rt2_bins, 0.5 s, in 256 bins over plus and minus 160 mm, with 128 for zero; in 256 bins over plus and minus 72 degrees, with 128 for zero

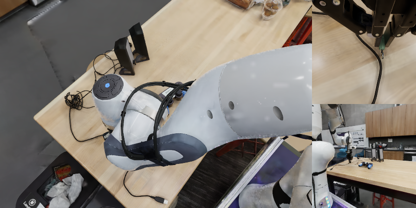R 481 197 24, -1 2 -100, -30 -96 -2, 8. Camera 241 283 745, 32 -32 -89, -70 -72 1

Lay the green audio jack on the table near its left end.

0 128 128 125 128 128 129 255
